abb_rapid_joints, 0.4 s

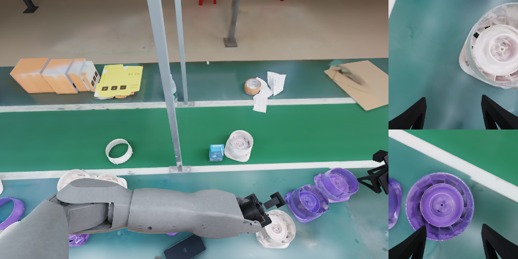R joints -22 -85 66 83 -61 -11 21, 450 -616 176, 45 20 -87, 47 -88 4, 59. L joints 44 22 -98 -103 72 47 -39, 327 -165 147, 24 -36 -90, -91 -41 -8, 59. Torso joints -118. Base. Head 0 55. Camera 162 61 907, 58 1 -82, 0 -100 0
T_ROB_R: MoveAbsJ [-22.1,-84.9,65.6,82.6,-61.4,-11.2,20.9], vmax, fine, tool0;
T_ROB_R: g_MoveTo 58.7;
T_ROB_L: MoveAbsJ [44.0,21.9,-98.4,-103.4,71.9,47.4,-38.7], vmax, fine, tool0;
T_ROB_L: g_MoveTo 59.1;
Set_torso [-117.8];
Set_base [0.0,0.0,0.0];
Set_head [0.0,55.1];

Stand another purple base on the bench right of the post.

T_ROB_R: MoveAbsJ [-18.9,-92.1,68.2,90.0,-69.1,-4.4,18.3], vmax, fine, tool0;
T_ROB_R: g_MoveTo 71.8;
T_ROB_L: MoveAbsJ [44.4,29.3,-99.1,-108.2,70.7,44.9,-38.0], vmax, fine, tool0;
T_ROB_L: g_MoveTo 71.5;
